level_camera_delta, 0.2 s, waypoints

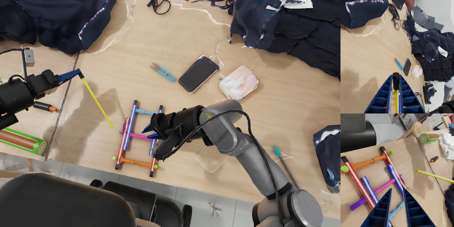R -73 783 111, -72 69 -8, -60 -56 57, 21. L -308 747 305, 70 42 58, 53 -84 -3, 13. Camera 911, 0 98 22, 100 0 0

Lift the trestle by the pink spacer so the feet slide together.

R496517497489511491501 L500500500500500500487
